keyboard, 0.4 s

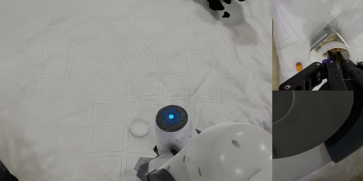R 119 920 428, 13 98 13, -83 4 56, 9. Camera 1011, 0 79 61, 100 0 0

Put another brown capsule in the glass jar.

> a1 r17 s5 l1 z15
